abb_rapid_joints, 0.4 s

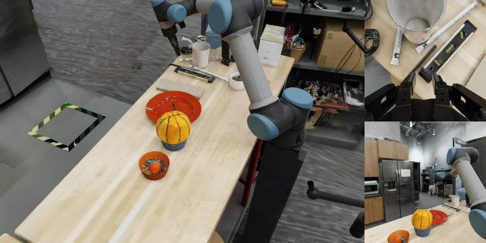R joints -209 -50 71 -102 -104 112, 648 -276 117, -26 -14 -96, -64 77 6, 29. Camera -32 1098 1051, 31 -66 -68, -90 -43 0
MoveAbsJ [-209.1,-50.0,70.9,-101.7,-104.3,112.0], vmax, fine, tool0;
g_MoveTo 29.3;

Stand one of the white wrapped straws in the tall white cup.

MoveAbsJ [-210.6,-37.3,53.2,-93.5,-111.9,119.9], vmax, fine, tool0;
g_MoveTo 29.5;
